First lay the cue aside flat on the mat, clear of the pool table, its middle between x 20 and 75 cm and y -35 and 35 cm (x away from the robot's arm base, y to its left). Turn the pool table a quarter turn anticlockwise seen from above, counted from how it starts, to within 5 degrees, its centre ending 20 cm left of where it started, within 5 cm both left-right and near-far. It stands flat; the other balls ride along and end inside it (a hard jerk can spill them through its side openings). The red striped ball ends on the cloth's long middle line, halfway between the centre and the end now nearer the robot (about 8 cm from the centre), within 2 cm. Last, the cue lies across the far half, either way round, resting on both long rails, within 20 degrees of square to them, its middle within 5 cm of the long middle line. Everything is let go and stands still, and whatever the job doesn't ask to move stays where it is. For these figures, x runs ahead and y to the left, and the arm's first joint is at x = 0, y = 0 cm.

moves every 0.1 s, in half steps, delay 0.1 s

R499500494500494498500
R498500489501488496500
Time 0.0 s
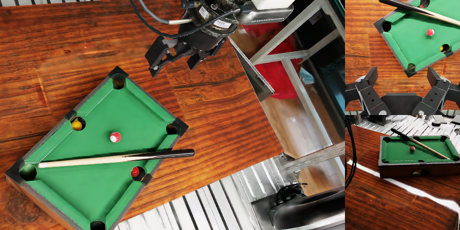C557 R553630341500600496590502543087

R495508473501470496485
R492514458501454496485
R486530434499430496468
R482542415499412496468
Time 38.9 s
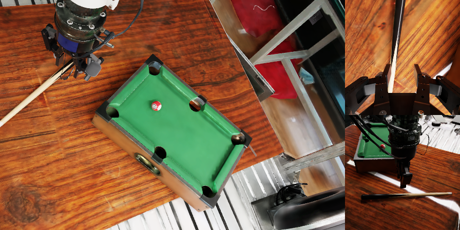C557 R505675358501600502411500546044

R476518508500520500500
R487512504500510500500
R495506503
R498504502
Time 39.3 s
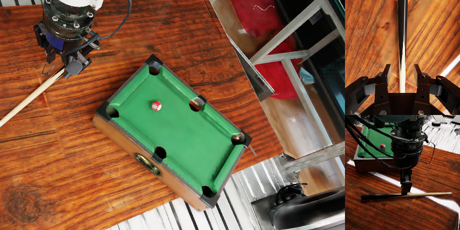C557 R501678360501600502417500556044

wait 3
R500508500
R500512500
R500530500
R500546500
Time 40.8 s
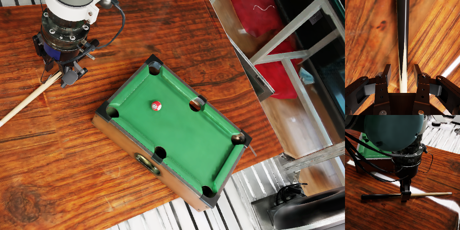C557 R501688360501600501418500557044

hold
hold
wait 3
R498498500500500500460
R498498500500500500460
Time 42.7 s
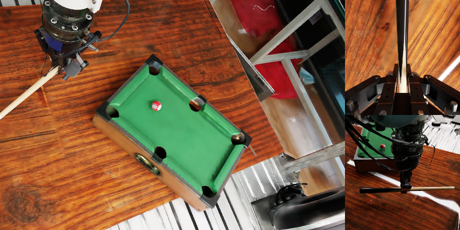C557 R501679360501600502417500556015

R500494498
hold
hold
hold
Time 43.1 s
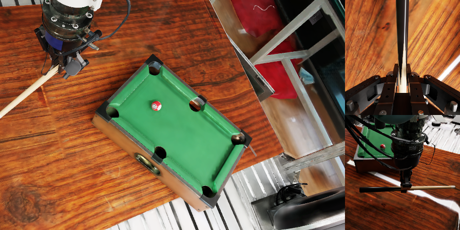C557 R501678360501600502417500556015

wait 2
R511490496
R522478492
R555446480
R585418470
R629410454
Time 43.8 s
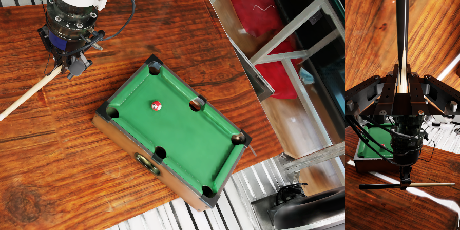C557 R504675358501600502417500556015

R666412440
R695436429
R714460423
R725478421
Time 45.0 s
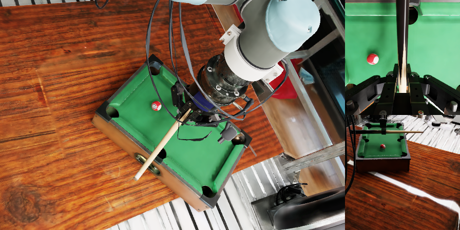C557 R576662331501600502417500556015

R629526455
R587534472
R554538484
R530534492
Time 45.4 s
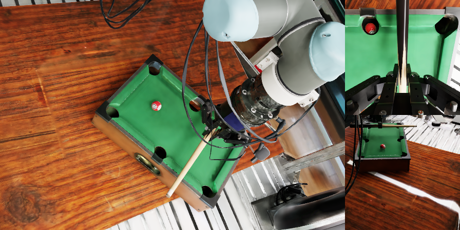C557 R593664325501600502417500556015

R515528495
R507520497
R502514498
R500510500
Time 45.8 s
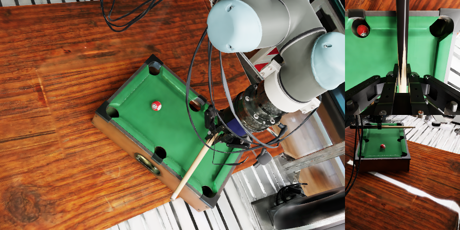C557 R596667324501600502417500556015

R500510502
R500508502
R500508502
R500506502
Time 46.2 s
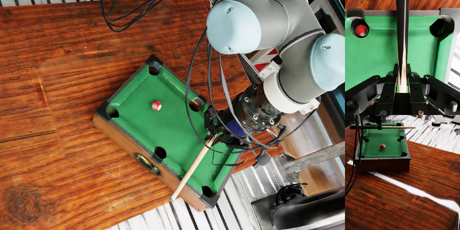C557 R596667324501600502417500556015

hold
hold
hold
hold
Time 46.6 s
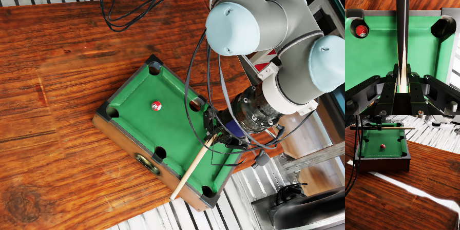C557 R596668324501600502417500556015

hold
R500498500498500500521
R500498500498500500521
R500488500498500500521
R500478500498500500521
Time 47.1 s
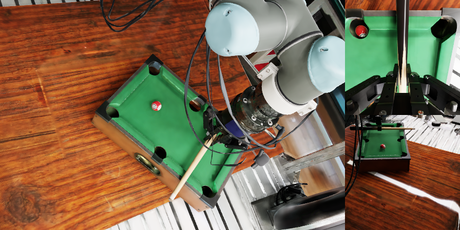C557 R596669324501600502417500556018

R500450498500500500516
R500428500
R500394498
R500370500
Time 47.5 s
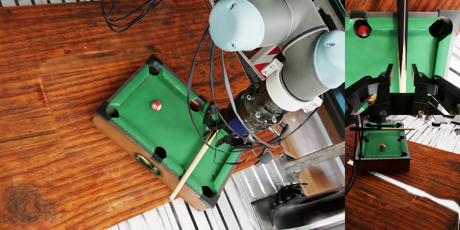C557 R596664324501600502417500556036

R500364500
R500368500
R498392500
R498414500
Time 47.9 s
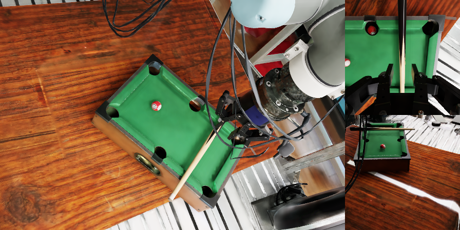C557 R596649324501600502417500556036

R498444500
R498468500
R498484500
R498494500
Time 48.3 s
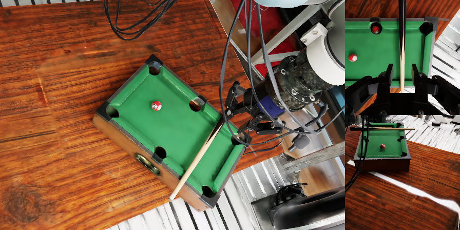C557 R596641324501600502417500556036

hold
hold
hold
hold
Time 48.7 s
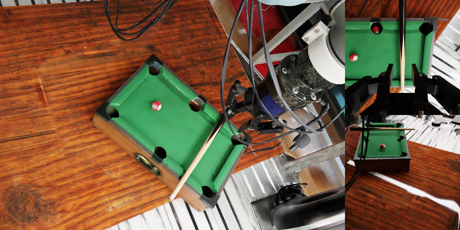C557 R596640324501600502417500556036

hold
hold
hold
hold
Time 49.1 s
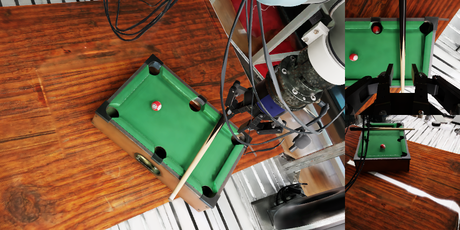C557 R596641324501600502417500556036

hold
hold
hold
hold
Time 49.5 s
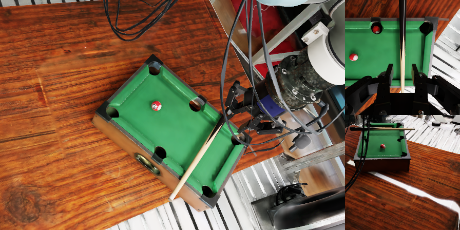C557 R596641324501600502417500556036

hold
hold
hold
hold
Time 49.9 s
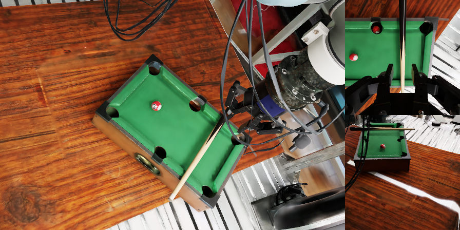C557 R596641324501600502417500556036

done
